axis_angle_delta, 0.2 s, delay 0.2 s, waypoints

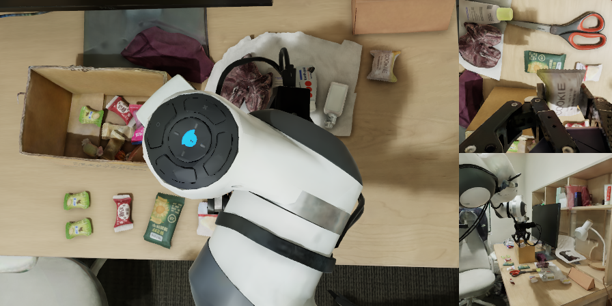R 589 222 200, 12 7 -99, -98 18 -11, 39. Camera 469 132 868, 19 12 -97, -14 -98 -15

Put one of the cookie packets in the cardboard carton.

position: 5.4 6.7 0.6; rotation: 0.89 -0.47 0.00 4.3; gripper: 4.0
